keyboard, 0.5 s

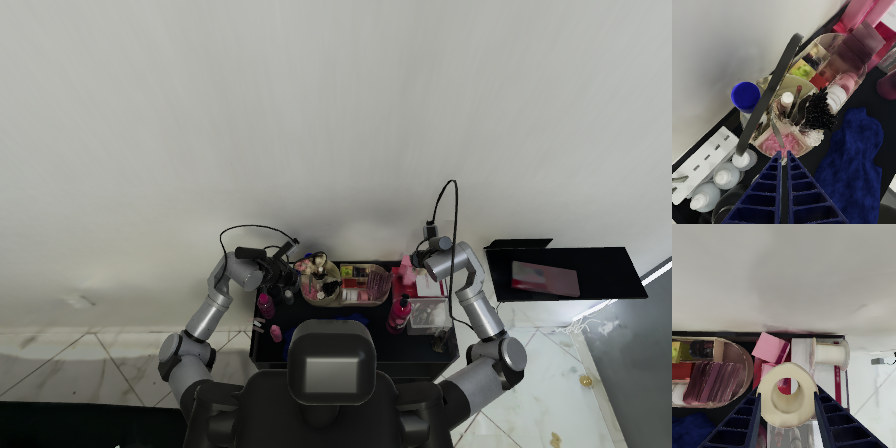R 305 1150 632, -4 83 56, 100 1 6, 44. L -113 1196 600, 55 74 38, 68 -13 -72, 7. Camera 1412, 1 83 56, 100 -1 0

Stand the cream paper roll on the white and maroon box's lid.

R> d52 f15 s7 x6 L> d15 f33 w4 x7
